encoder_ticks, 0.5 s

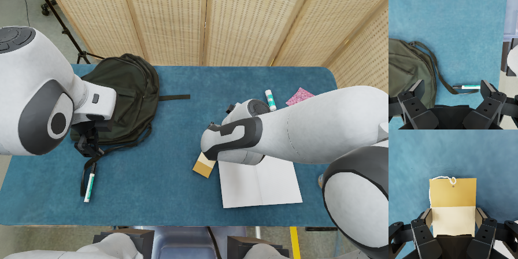R joints -9 20 27 -148 18 174 -23, 439 -83 22, 9 22 -97, -38 -89 -24, 64. L joints 1 -40 1 -154 0 112 45, 324 259 292, -4 -2 -100, -100 -4 4, 85. Camera 132 7 835, 39 1 -92, 7 -100 2
1949,2276,2360,363,2253,4033,1783,64,2060,1598,2060,293,2043,3327,2558,85

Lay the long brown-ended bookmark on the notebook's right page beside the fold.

2006,2278,2330,394,2236,4014,1828,24,2060,1598,2060,293,2043,3327,2558,85
